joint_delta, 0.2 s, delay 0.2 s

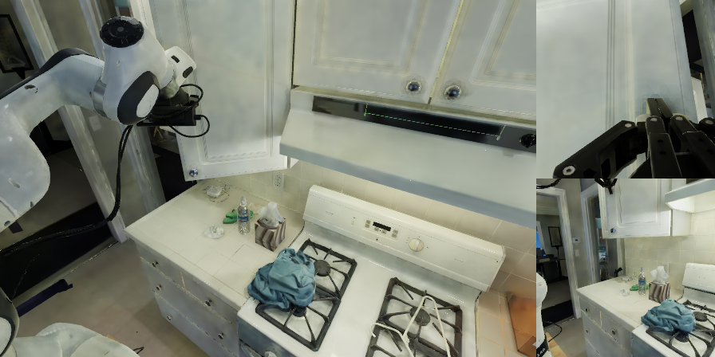R joints 9 -30 -1 -108 18 124 -25, 512 123 708, 66 36 -66, -49 87 -1, 0. Camera -42 -447 956, 75 39 -54, 46 -89 0

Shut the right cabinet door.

R478590567541483620574499
